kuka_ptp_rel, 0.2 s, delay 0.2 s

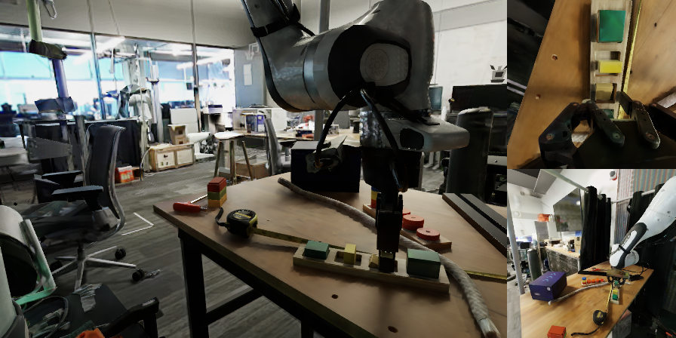R joints 2 11 -13 -139 4 151 48, 484 -105 25, 0 0 -100, 90 44 0, 41. Camera 61 -304 257, 63 75 -21, 76 -65 -3

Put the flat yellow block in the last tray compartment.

PTP_REL {A1 0.20, A2 -5.34, A3 -0.52, A4 0.23, A5 -2.29, A6 -5.25, A7 1.52}
GRIP(80.2)
